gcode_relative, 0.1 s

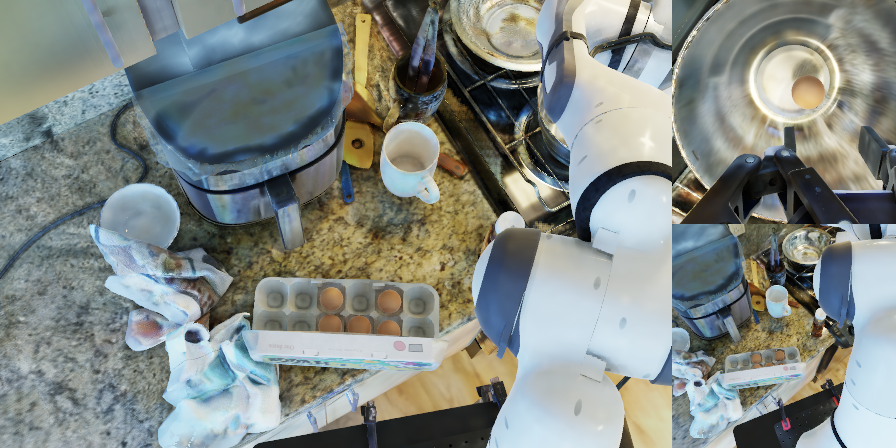R 599 -328 148, 3 1 -100, 52 86 2, 50. Camera 78 173 1284, 32 -6 -95, -18 -98 0

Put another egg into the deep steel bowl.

G91 G1 X-7.7 Y12.8 Z0.5 A0.1 B-0.2 C0.8 S49.6
